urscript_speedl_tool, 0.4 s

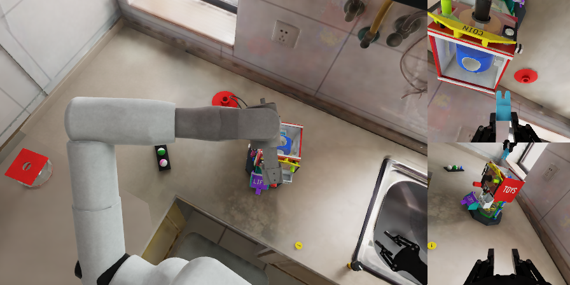R 454 809 76, -58 28 77, 63 -45 63, 26. L 137 724 383, 12 87 47, -98 18 -9, 21. Camera 1024, 0 91 41, 100 0 0

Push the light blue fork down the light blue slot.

speedl(in_tool([0.000, 0.000, 0.000, 0.00, 0.00, 0.00]), a=5) # right
rq_move(166) # right
speedl(in_tool([0.018, -0.148, 0.056, 0.08, -0.59, 0.63]), a=5) # left
rq_move(255) # left
